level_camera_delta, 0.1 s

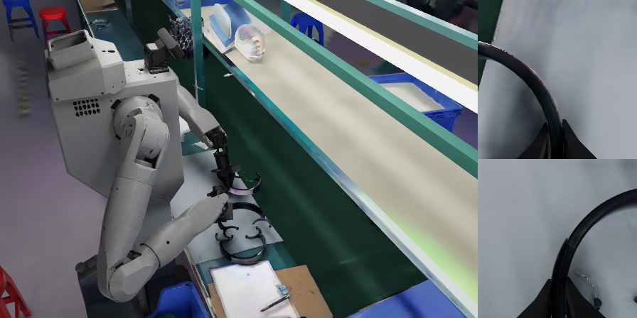R -77 1214 1369, -5 85 53, 100 1 7, 12. L -41 1241 1599, 24 89 -40, -82 -4 -57, 12. Camera 1304, 0 56 83, 100 0 0

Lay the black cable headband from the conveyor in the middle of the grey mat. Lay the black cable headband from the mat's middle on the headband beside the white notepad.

R511497479499505498488 L477494477500510498488
